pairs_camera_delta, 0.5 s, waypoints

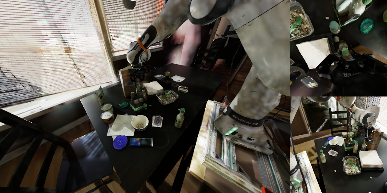R -68 -119 820, 4 80 60, -99 11 -7, 50. Camera 541, -4 -80 -59

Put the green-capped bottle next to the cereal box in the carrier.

position x=+0 y=+0 z=+0 rotation rx=-0.2 ry=-0.3 rz=-0.1 grip=-41
